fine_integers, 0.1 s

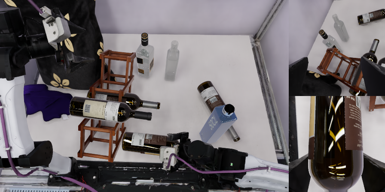R 105 -73 130, 36 79 -51, 87 -7 49, 74. L 303 180 471, 41 -88 -24, -89 -32 -32, 84. Camera -120 -7 981, 45 3 -89, 2 -100 -2
10549,-7275,13034,-16096,-19363,-13914,7423,30321,18004,47078,15894,-14458,15556,8403

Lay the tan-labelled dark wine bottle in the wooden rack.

10870,-5659,14534,-15855,-18847,-14539,3373,30318,18004,47076,15895,-14457,15554,8438
